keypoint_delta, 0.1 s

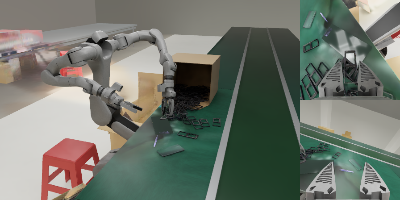R -71 626 1536, 89 35 -30, -21 -28 -94, 119. L 122 772 1838, -5 93 -35, -67 23 70, 67. Camera 810, 0 34 94, 100 0 0

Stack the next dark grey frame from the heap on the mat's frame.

L500503502497500502504499497
